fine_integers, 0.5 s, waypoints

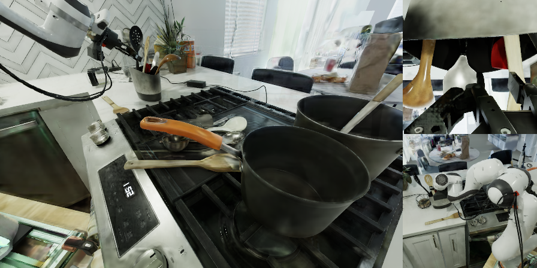R 696 -127 194, 65 -40 -64, 56 83 4, 35. Camera -50 -633 311, 80 22 -55, 24 -97 -3
69570,-12682,19362,6862,21753,-2636,3506

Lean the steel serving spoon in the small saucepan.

66502,-14668,18750,7553,22460,-3167,3471
